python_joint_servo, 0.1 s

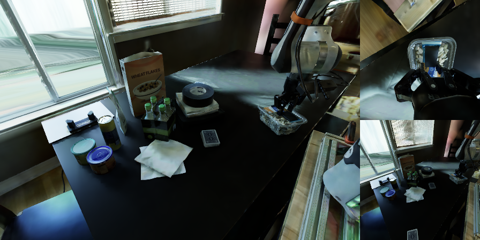R joints -33 16 -14 -156 20 172 -27, 241 -309 78, 0 -2 -100, 62 78 -1, 45. Camera 186 483 536, 51 -62 -60, -78 -62 -3
arm.servo_j([-0.573, 0.276, -0.247, -2.722, 0.349, 2.998, -0.471])
arm.gripper.move(0.045)

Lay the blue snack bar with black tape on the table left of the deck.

arm.servo_j([-0.568, 0.269, -0.253, -2.730, 0.335, 2.985, -0.452])
arm.gripper.move(0.005)
